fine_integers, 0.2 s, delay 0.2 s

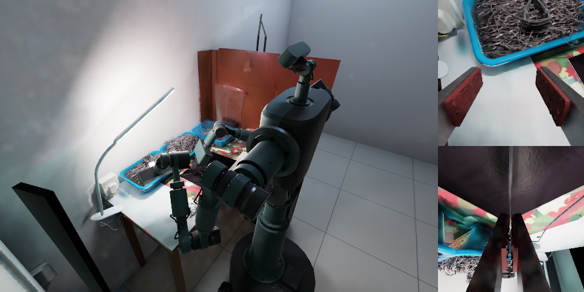R 479 44 59, 33 43 -84, -78 63 2, 1. L 499 283 147, 61 -19 -77, -29 -96 0, 46. Camera -176 701 826, 48 -67 -56, -81 -59 0
47851,4393,5950,-11156,23666,3520,106,49948,28267,14663,28259,-4246,10300,4600

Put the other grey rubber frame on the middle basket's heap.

43255,4374,13919,-9629,23919,3151,0,49962,28253,14677,28253,-4241,10302,4524
